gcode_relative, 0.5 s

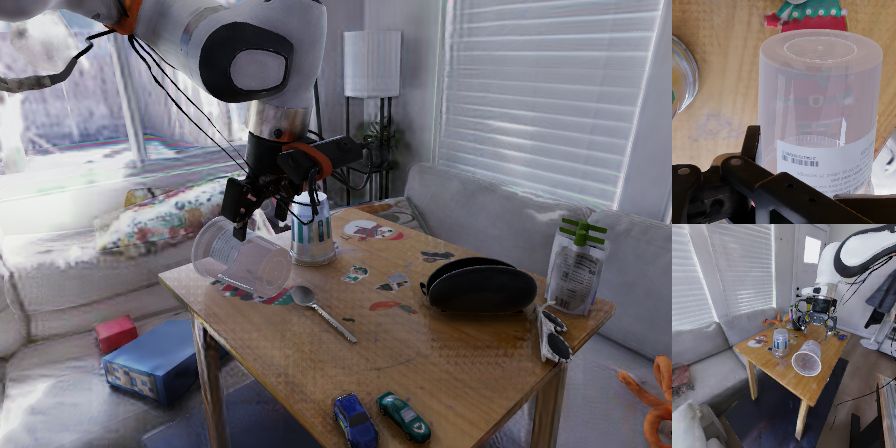R 499 99 119, -5 29 -96, -98 -17 0, 89. Camera 133 -449 392, 65 66 -38, 71 -71 -3

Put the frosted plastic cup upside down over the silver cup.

G91 G1 X3.8 Y-4.7 Z-9.4 A5.2 B1.4 C0.3 S88.9
